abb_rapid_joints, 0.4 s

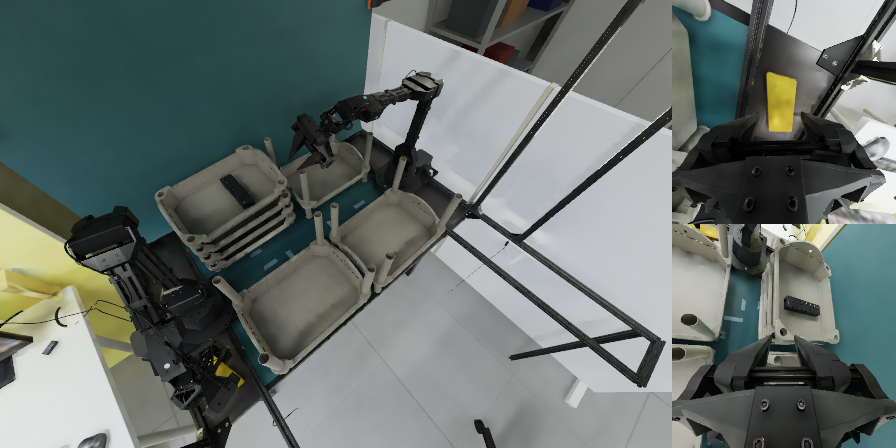R joints -3 -6 0 -19 52 -11, 75 0 344, 30 69 -66, 89 5 46, 36. L joints -101 -16 56 0 49 -33, -207 508 52, -3 0 -100, -38 93 1, 73. Camera -451 275 867, 43 -36 -83, -63 -77 0
T_ROB_R: MoveAbsJ [-3.0,-5.9,0.4,-19.3,52.1,-10.9], vmax, fine, tool0;
T_ROB_R: g_MoveTo 36.1;
T_ROB_L: MoveAbsJ [-100.5,-15.7,55.6,0.1,48.8,-33.2], vmax, fine, tool0;
T_ROB_L: g_MoveTo 73.4;

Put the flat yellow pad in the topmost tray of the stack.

T_ROB_R: g_MoveTo 36.5;
T_ROB_L: MoveAbsJ [-100.8,-13.7,56.9,0.2,46.4,-33.1], vmax, fine, tool0;
T_ROB_L: g_MoveTo 73.8;
